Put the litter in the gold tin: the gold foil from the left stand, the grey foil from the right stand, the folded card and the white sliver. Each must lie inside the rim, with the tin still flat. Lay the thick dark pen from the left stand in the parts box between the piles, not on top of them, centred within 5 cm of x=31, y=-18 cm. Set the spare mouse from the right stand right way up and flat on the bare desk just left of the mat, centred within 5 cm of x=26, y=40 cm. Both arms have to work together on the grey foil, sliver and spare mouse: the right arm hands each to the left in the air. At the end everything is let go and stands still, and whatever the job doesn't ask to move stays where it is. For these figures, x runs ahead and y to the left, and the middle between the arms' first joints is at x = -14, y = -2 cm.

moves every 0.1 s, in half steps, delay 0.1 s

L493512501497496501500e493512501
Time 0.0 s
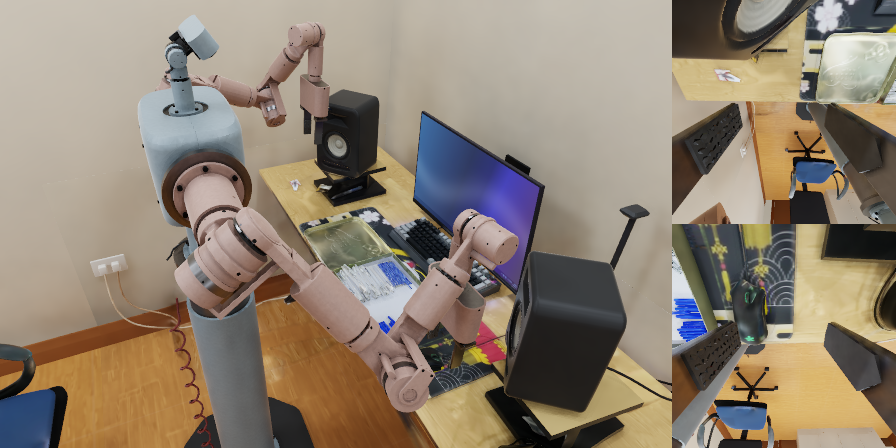C535 R558708431499600498538499407082e524674397 L480668624493600496542499409082e441638645

R504498500 L475542507489484506500e474542507
R504498500 L452580513480468511500e444576512
L426608518478456517500e417600514
L405618522479450520500e395606509
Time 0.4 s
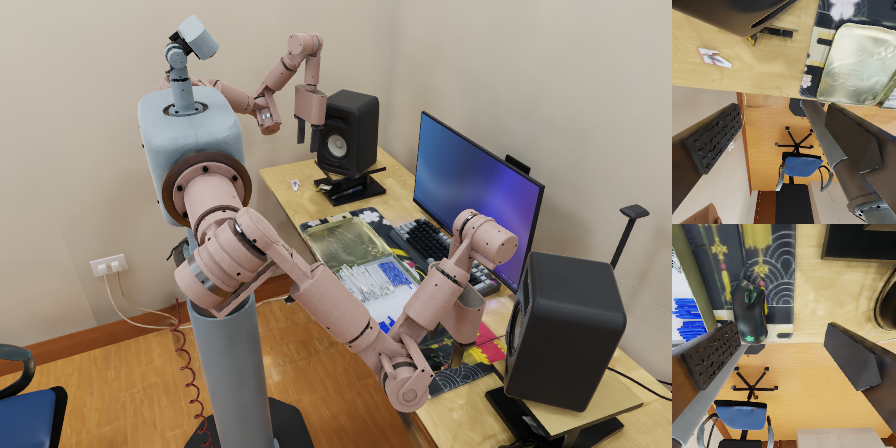C535 R557708431499600498538499408082e524674397 L473680625489598486555494417082e433648646

L393614526481448520500e384598505
L393600526487450523500e386580499
L407576521492460520500e406556497
L440544515496476511500e439532497
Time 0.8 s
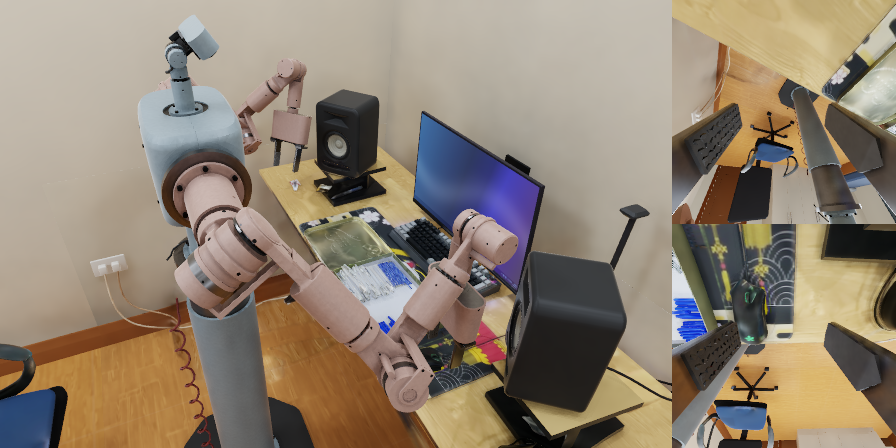C535 R557708431499600498538499407082e524674397 L453701630484594470581496442082e413665647

L474518507498490506500e475512498
L493504501
hold
hold
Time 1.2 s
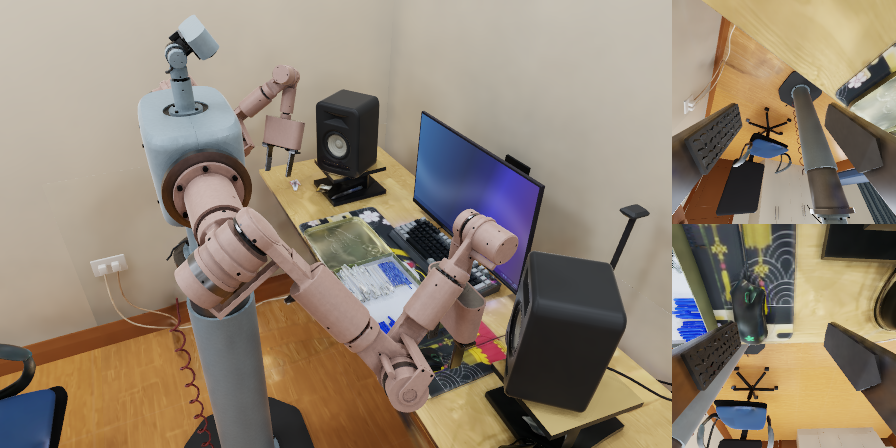C535 R557708431499600498538499407082e524674397 L447705631483593468585498448082e406669647

hold
L510508513504486501500e496500500
L532536543514454502500e483500506
L549566587529422503500e468498509
L548586633539406505500e462496513
L534586662544408503500e462494515
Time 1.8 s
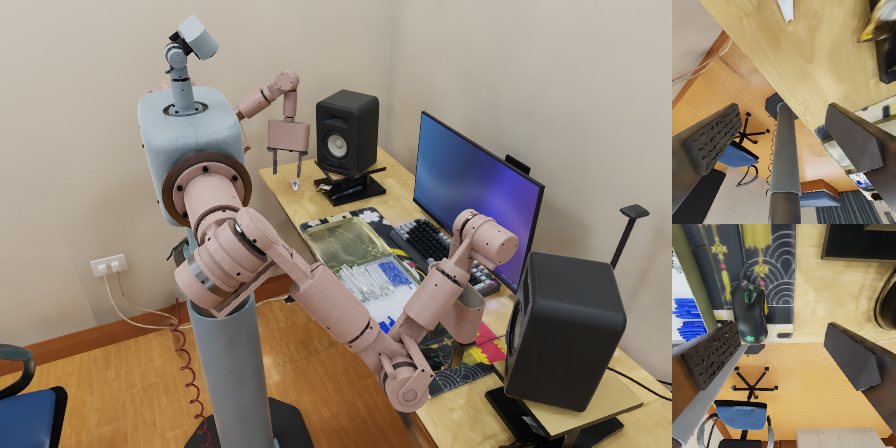C535 R557708431499600498538499407082e524674397 L455714644493597477599504487082e402668648

L515568657541426499500e465494512
L501538610529456499500e475496507
L497514546512484498500e488498504
L498504510
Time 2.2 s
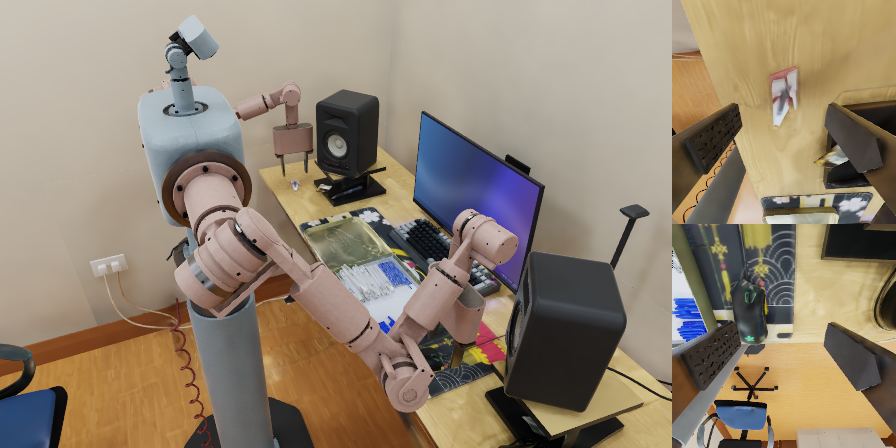C535 R557708431499600498538499407082e524674397 L459726670500600499595501532082e397667650

hold
hold
hold
L503526499e500510494
L503576499e495526481
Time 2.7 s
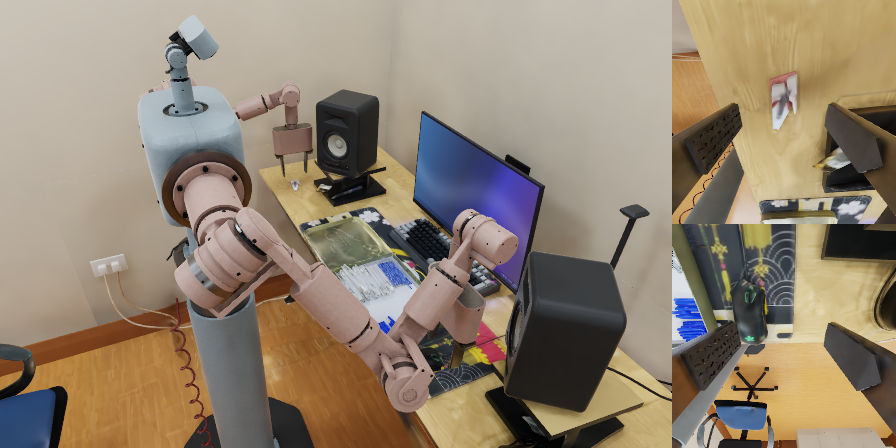C535 R557708431499600498538499407082e524674397 L459727671501600500594499533082e396668650

L499590497e491530479
L493552495e494518487
L497514497
hold
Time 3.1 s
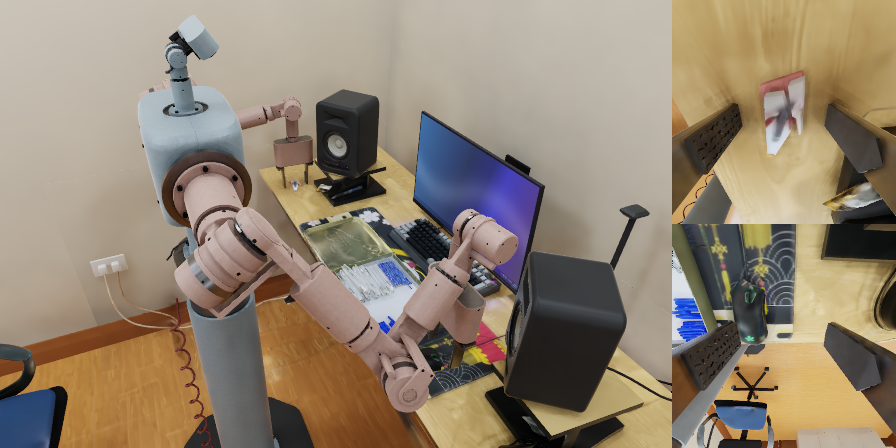C535 R557708431499600498538499407082e524674397 L459739670500600500594500533082e394672647

hold
hold
L500500500500500500460
L500500500500500500460
L500500500500500500468
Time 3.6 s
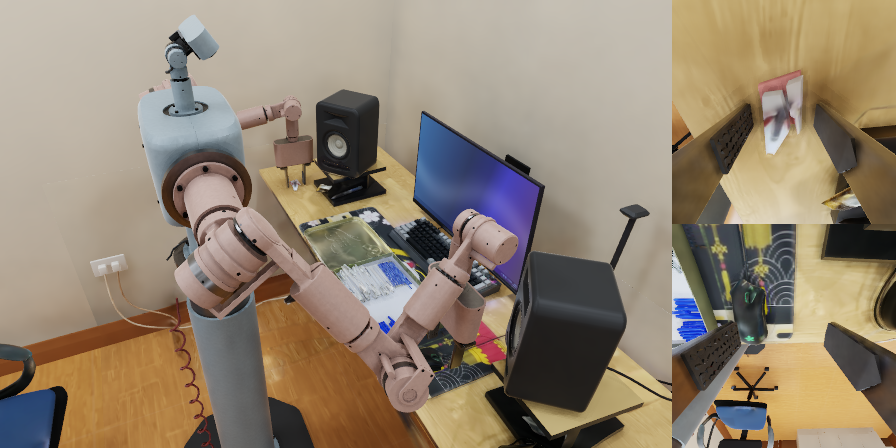C535 R557708431499600498538499407082e524674397 L459739670500600500594500533053e394672647

L500500500500500500481
L500500500500500500491
L500500500500500500493
L500500500500500500493
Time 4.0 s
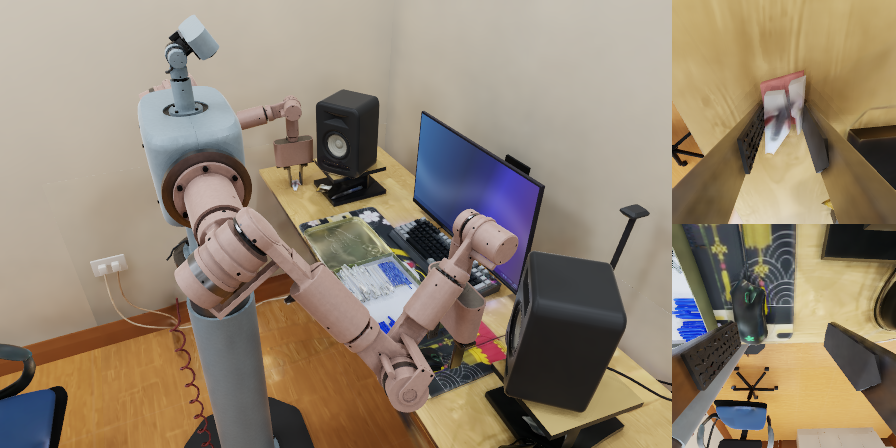C535 R557708431499600498538499407082e524674397 L459739670500600500594500533035e395672647

L502478501500498500493e506492507
L500434500e511478515
L502422501e512474518
L503456503e508484512
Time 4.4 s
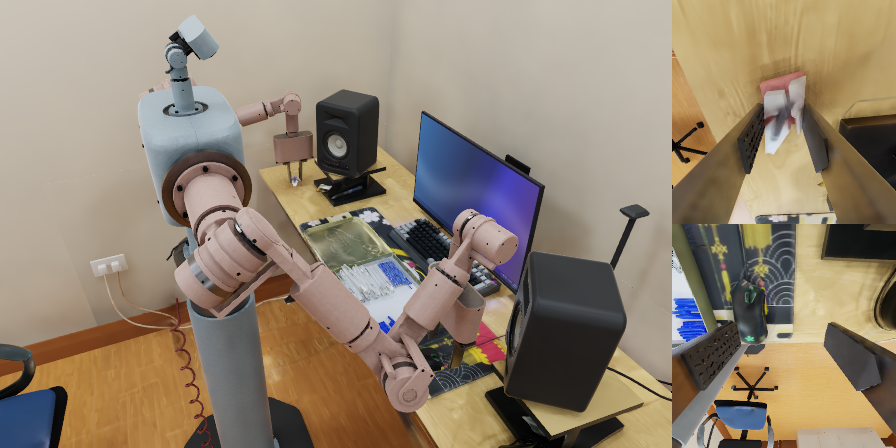C535 R557708431499600498538499407082e524674397 L459732670500600499594500533035e395670649

L501488503
hold
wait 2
L500502494501498503490e507506494
L502504479503492503490e520526476
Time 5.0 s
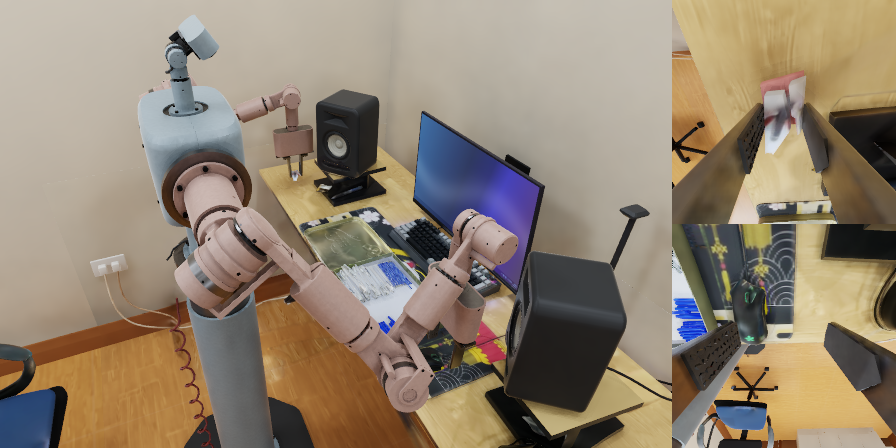C535 R557708431499600498538499407082e524674397 L459728670500600500594500534035e397669649

L505506461504484506504e537550450
L504508441505474509500e555566427
L501506423503466508490e563572407
L494500409501460507490e566568395
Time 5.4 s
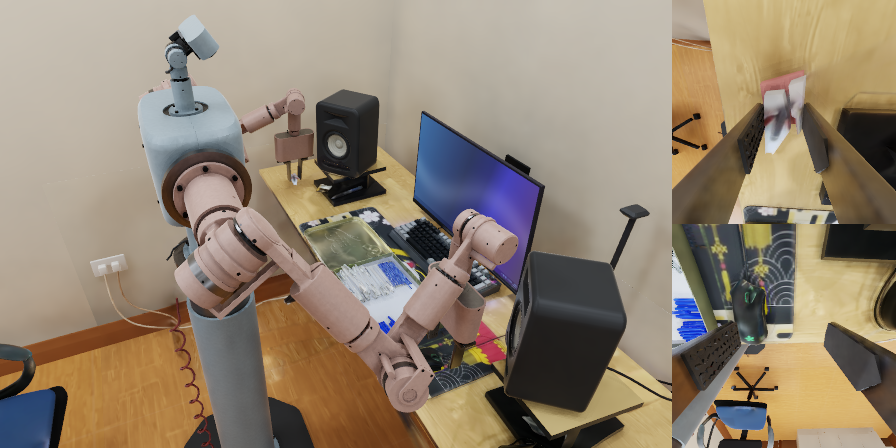C535 R557708431499600498538499407082e524674397 L458729662494600504587504549035e405678639

L486496402499456508504e566556391
L481494404496458509500e559542397
L480494416496466509490e545528415
L488496444496478505490e526516446
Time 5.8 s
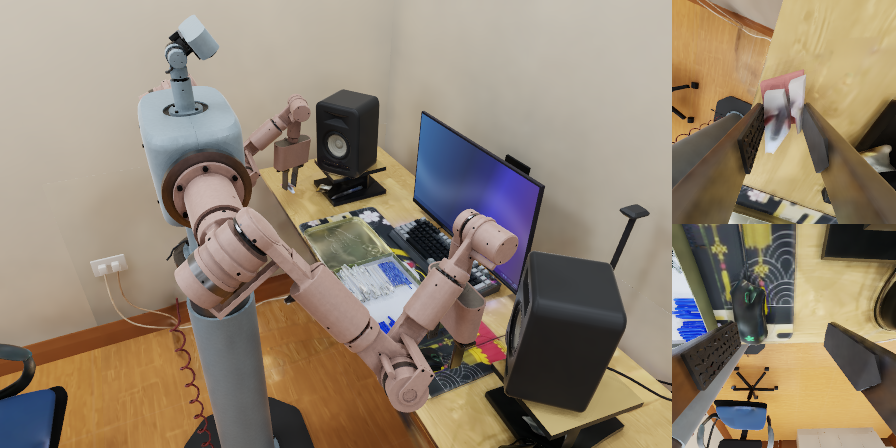C535 R557708431499600498538499407082e524674397 L454728644486599501568509573035e416688619

L497498475497492501504e512506477
L500500494
L500500500500500500490
hold
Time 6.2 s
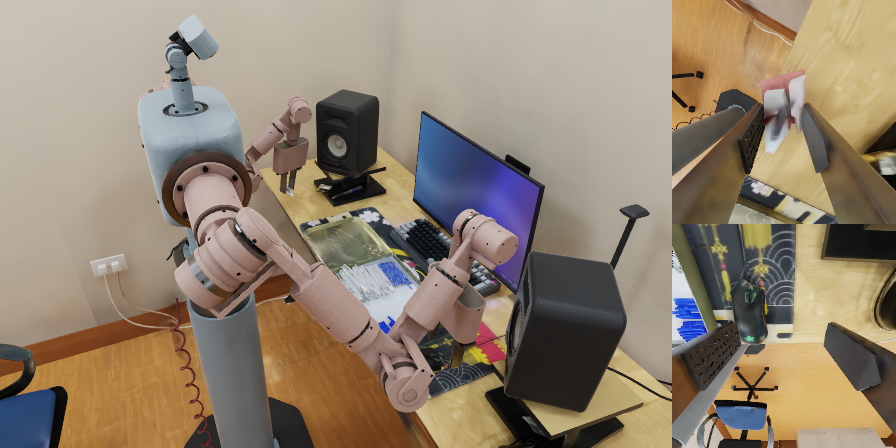C535 R557708431499600498538499407082e524674397 L453727639485599498563511577035e419690613

L500500500500500500504
L515502480498504499500e506502491
L548506429493514495490e521504474
L582504365488526493490e540504449
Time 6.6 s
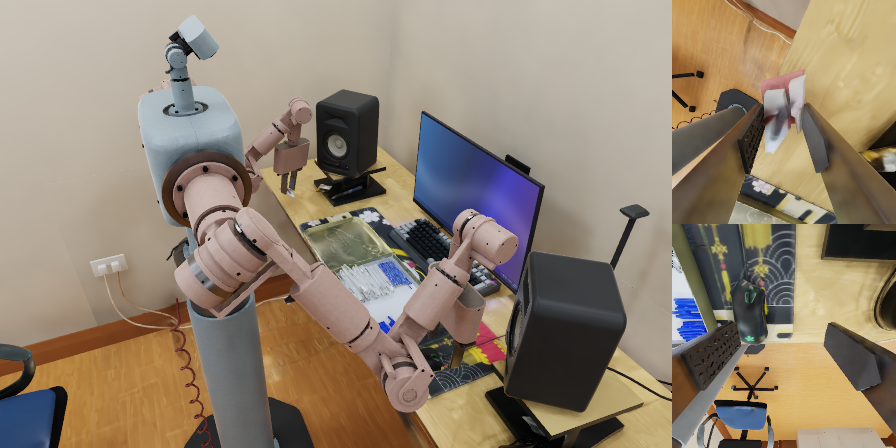C535 R557708431499600498538499407082e524674397 L456728636485599498564511576035e421690611

L597498319481534493504e553500433
L588488303481536493500e554496429
L566480326484532491490e545494436
L538484384490524494490e529496455
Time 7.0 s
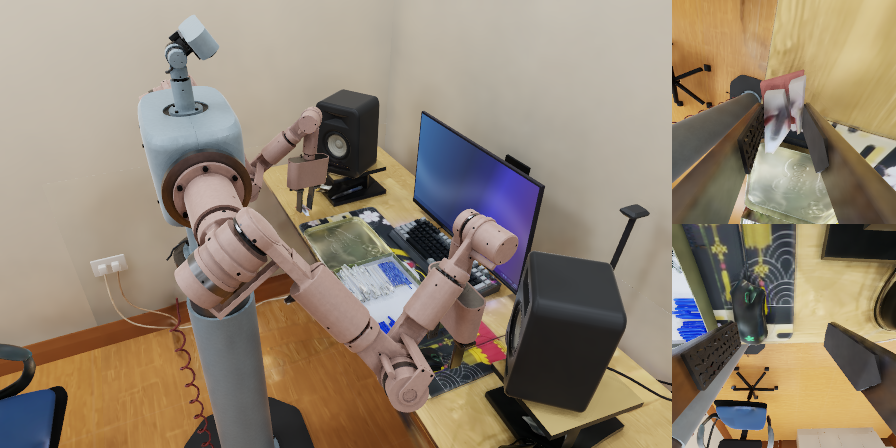C535 R557708431499600498538499407082e524674397 L472727601488599489579516559035e430690600

L516492450494510498504e512498481
L503498488
L500500500500500500490
hold
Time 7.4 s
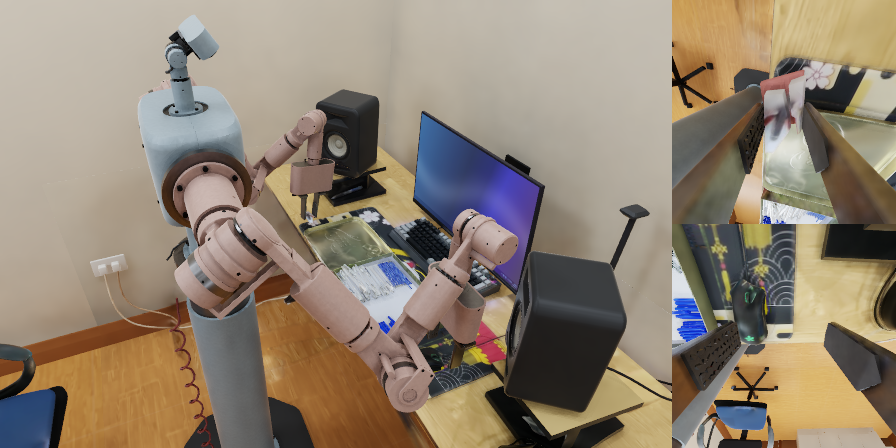C535 R557708431499600498538499407082e524674397 L476725590490599486584516552035e433690595

L500500500500500500504
L503500499501502498500e498500499
L505504498501510496490e499502497
L513508494504522495490e500502496
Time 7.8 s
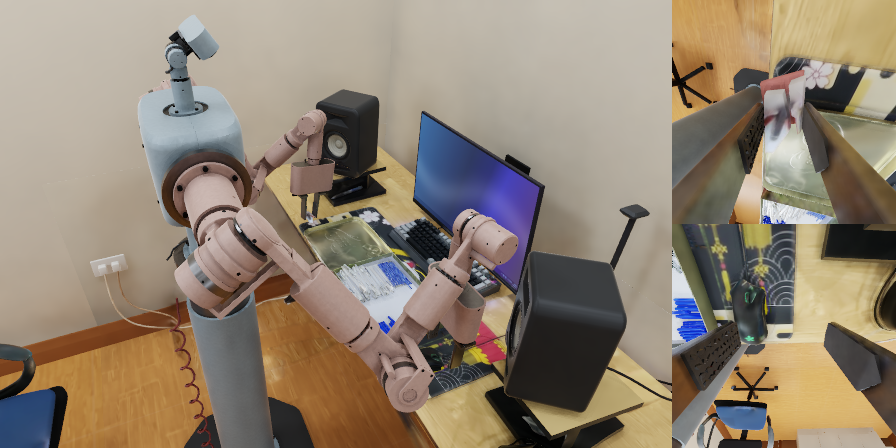C535 R557708431499600498538499407082e524674397 L476725590490599487585515550035e433690595

L519512490505532493504e503500493
L523516490506538491500e503502493
L529518488507544492490e502502490
L532518485510550491490e504500489
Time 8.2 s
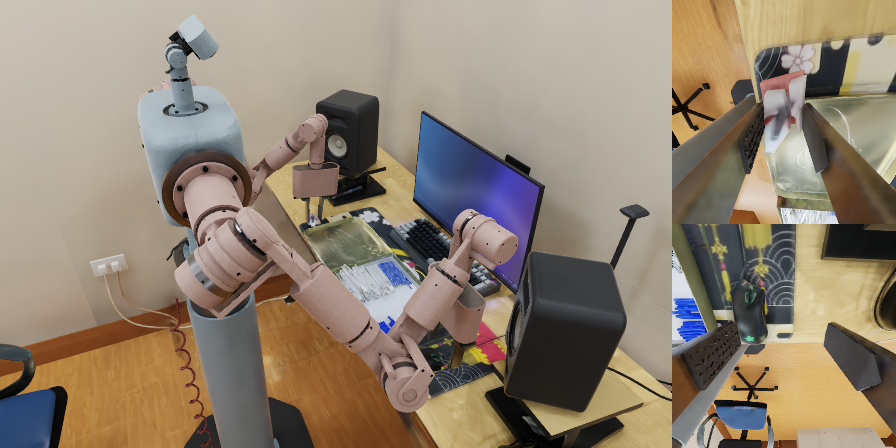C535 R557708431499600498538499407082e524674397 L481727589493599493595509528035e433690594

L535518484510554491504e503502488
L533518481510556491500e503502486
L533516481512556492490e502502486
L533514481512554492490e501502487
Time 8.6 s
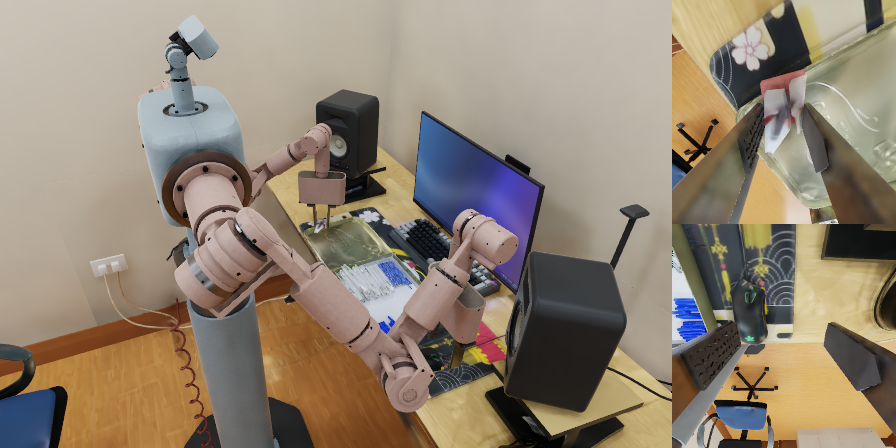C535 R557708431499600498538499407082e524674397 L488731585498600502599502488035e434690592

L533512483512550492504e503502488
L528510483511544494500e502502490
L523508486510538496490e502500490
L518504488508528497490e501500492
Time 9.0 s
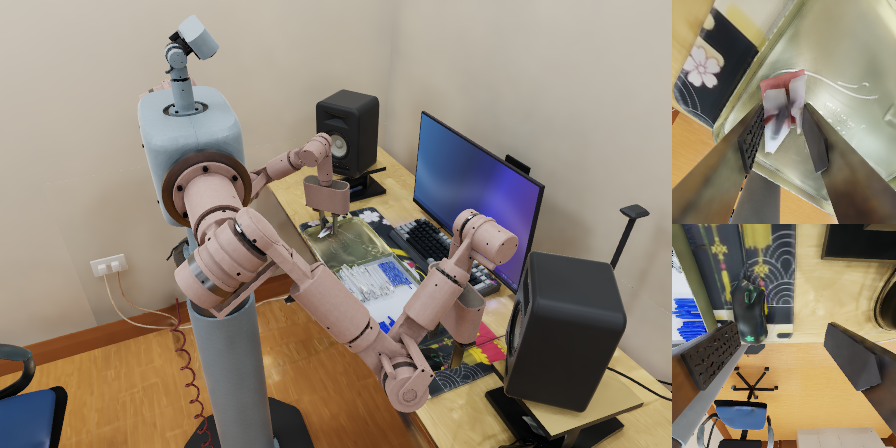C535 R557708431499600498538499407082e524674397 L494733582505599509589499454035e434691590

L510502491505516498504e501500496
L503502497503506499500e501500498
L500500500500502500490
L500500500
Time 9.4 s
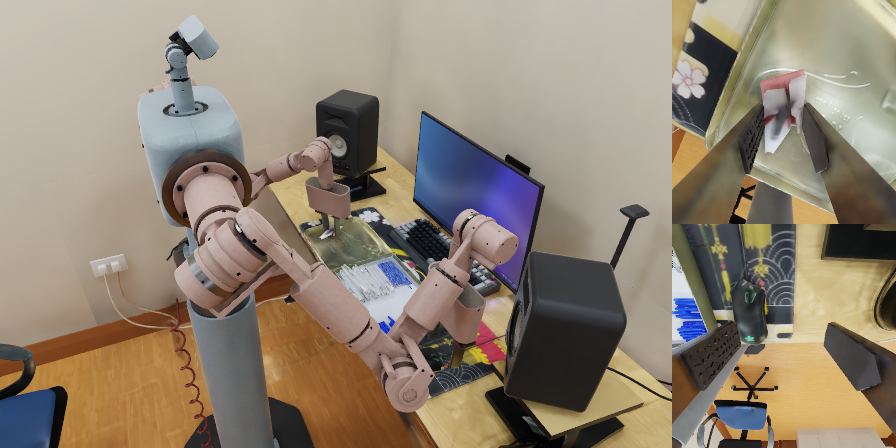C535 R557708431499600498538499407082e524674397 L496734581508599512584500445035e434691589

L503500499500500500504
hold
L500500500500500500490
hold
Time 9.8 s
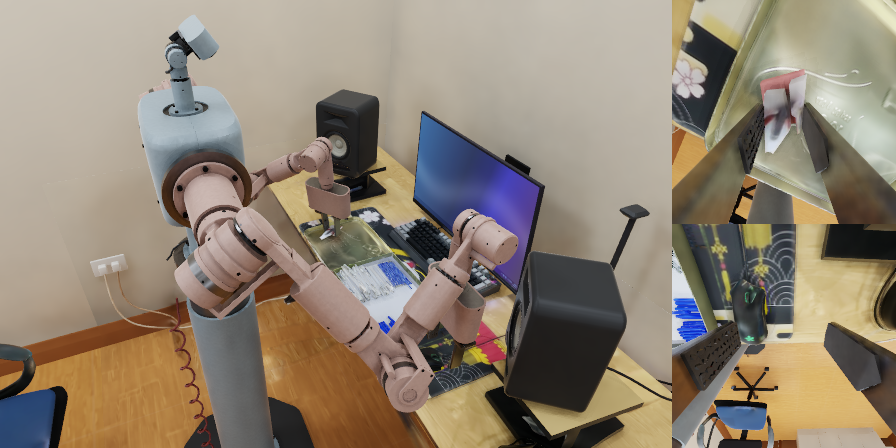C535 R557708431499600498538499407082e524674397 L496734580507599512584500445035e434691589

L500504500500500500520
L500508500500500500520
L500500500500500500509
L500490500e508492518
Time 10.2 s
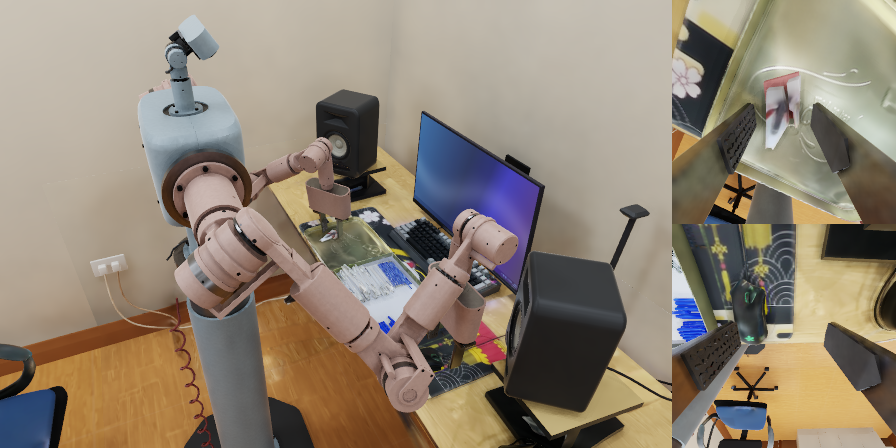C535 R557708431499600498538499407082e524674397 L496734580508599511584500445053e434690589

L500478500e513488520
L501472503
L502470501
L502480501
